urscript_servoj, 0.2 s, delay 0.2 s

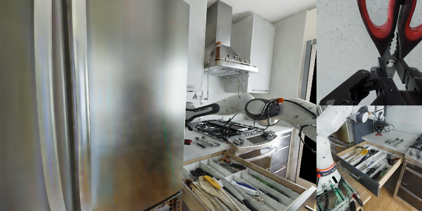R joints -1 55 25 -60 -15 127 -25, 813 218 62, 21 19 -96, -68 74 0, 24. Camera -52 720 450, 93 -35 -9, -35 -94 2
servoj([-0.0255, 0.9544, 0.4399, -1.0470, -0.2607, 2.2248, -0.4395])
rq_move(186)

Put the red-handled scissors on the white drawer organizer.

servoj([-0.0186, 0.9670, 0.4382, -1.0238, -0.2626, 2.2159, -0.4426])
rq_move(254)
